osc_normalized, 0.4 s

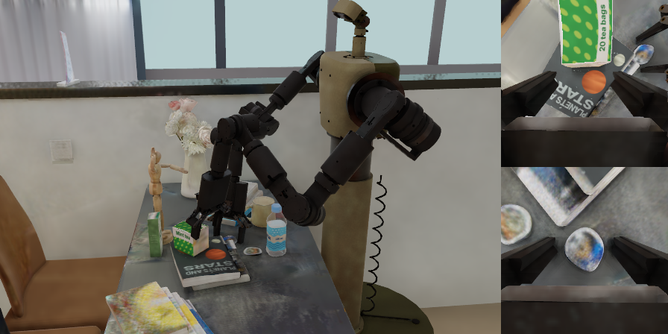R 415 54 6, 12 22 -97, 87 -50 -1, 76. L 489 213 125, 19 -18 -97, -71 -71 0, 76. Camera 492 1494 791, -10 -93 -34, -99 10 0

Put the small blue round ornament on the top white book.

[0.012, -0.005, -0.022, 0.000, 0.000, 0.000, -1.00, 0.000, 0.000, 0.000, 0.000, 0.000, 0.000, -0.99]
